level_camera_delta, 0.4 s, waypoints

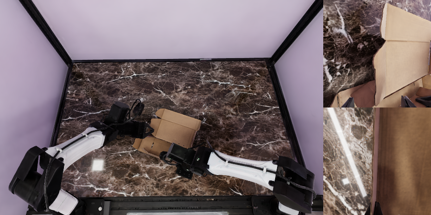R 78 878 125, -20 98 7, 35 1 94, 3. L -70 826 273, 70 69 18, 71 -62 -34, 51. Camera 908, -1 91 42, 100 1 0

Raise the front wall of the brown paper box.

R506497498500499497499 L498468514508495494501
